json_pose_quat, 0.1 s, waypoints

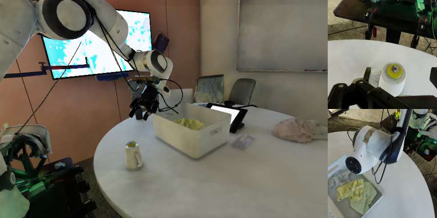R 480 99 219, -71 -27 -65, -34 94 -2, 88. Camera 225 -549 473, 50 81 -30, 84 -54 -6
{"arm": {"position": [0.480, 0.099, 0.219], "rotation": [0.409, 0.152, -0.896, 0.082], "gripper": 0.088}}

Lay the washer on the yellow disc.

{"arm": {"position": [0.476, 0.103, 0.218], "rotation": [0.424, 0.157, -0.889, 0.074]}}
